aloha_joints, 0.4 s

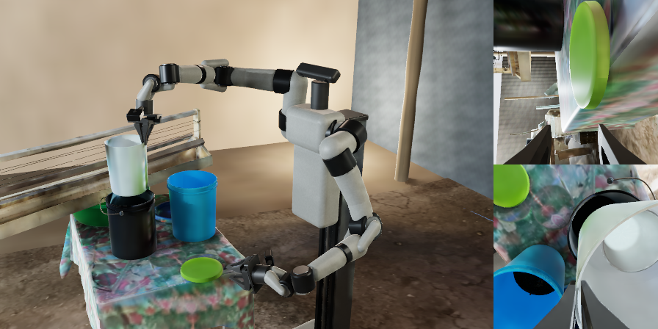R joints -87 46 -55 -83 10 71 -85, 559 -245 397, 14 15 -98, 73 -69 0, 4. L joints 15 27 4 -102 -76 -66 -1, 449 92 44, 41 -88 -21, -17 16 -97, 34. Torso joints 640. Base. Camera 1224 1275 912, -54 -77 -34, -82 58 0
[0.260, 0.471, 0.076, -1.778, -1.334, -1.151, -0.011, 0.38, -1.511, 0.799, -0.965, -1.440, 0.168, 1.245, -1.478, 0.04, 0.640, 0.000, 0.000, 0.000]

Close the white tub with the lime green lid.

[0.252, 0.422, 0.043, -1.727, -1.455, -1.143, 0.048, 0.40, -1.463, 0.815, -0.935, -1.489, 0.200, 1.246, -1.409, 0.00, 0.640, 0.000, 0.000, 0.000]
